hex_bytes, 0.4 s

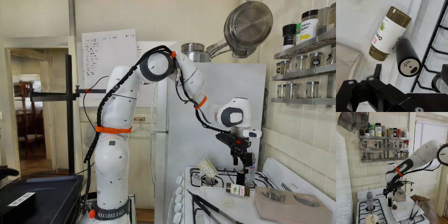R 364 348 775, 8 100 1, -12 0 99, 85. Camera 522, 0 10 99, 100 -3 0

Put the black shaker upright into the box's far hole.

8037FD8478007F97FF7B6
